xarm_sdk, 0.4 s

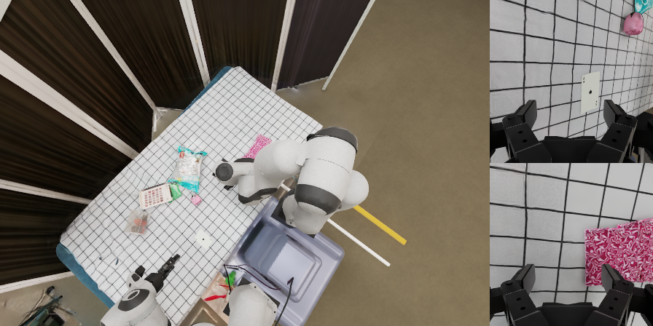R 335 -210 51, -1 -18 -98, -4 -98 18, 71. L 356 260 97, -5 -64 -77, -6 -76 64, 71. Camera 161 -18 1190, 15 -24 -96, -85 -53 0
right.set_servo_cartesian([334.7, -209.9, 51.4, 169.9, -0.1, -2.2])
right.set_gripper_position(711)
left.set_servo_cartesian([355.7, 260.4, 97.1, 140.0, -0.1, -4.2])
left.set_gripper_position(709)

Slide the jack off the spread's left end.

right.set_servo_cartesian([337.9, -250.2, 51.2, 169.0, -0.2, -2.4])
left.set_servo_cartesian([355.6, 260.4, 96.9, 140.1, -0.1, -4.1])
left.set_gripper_position(710)
